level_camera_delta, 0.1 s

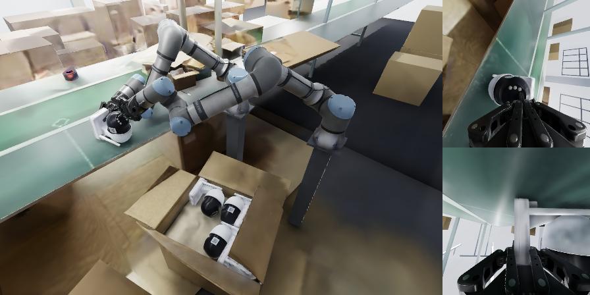R -610 655 967, -44 28 -85, 90 16 -41, 25. L -469 585 889, -80 57 18, -56 -82 13, 0. Camera 756, 0 66 75, 100 0 0

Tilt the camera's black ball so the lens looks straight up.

R500500500500500500475 L488498507500500499500
